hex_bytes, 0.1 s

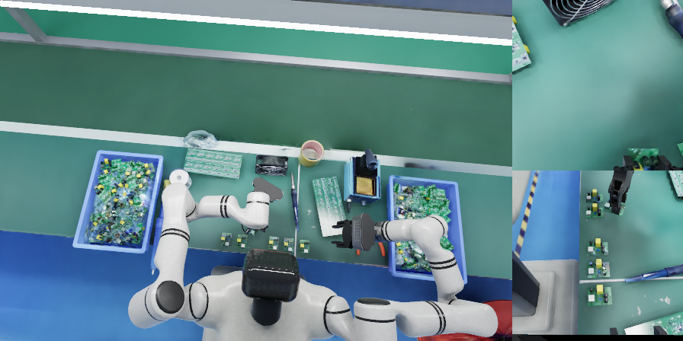R 281 1047 116, -48 88 5, 10 -1 100, 45. L 8 1094 156, -1 100 1, 85 1 -52, 32. Camera 1166, 1 95 31, 100 -1 0

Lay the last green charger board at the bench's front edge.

80080080080080080048575786685D7F67F85E4FFF
